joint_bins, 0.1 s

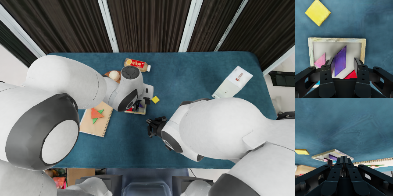R joints 39 6 -8 -162 158 141 -39, 335 -11 59, 51 57 -64, -75 66 0, 1. L joints -3 20 -17 -140 14 159 17, 442 59 29, 0 -1 -100, -100 8 0, 40. Camera 111 -9 867, 41 2 -91, 2 -100 -1

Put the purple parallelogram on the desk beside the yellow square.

128 128 128 128 128 128 128 0 128 128 128 128 128 128 128 118
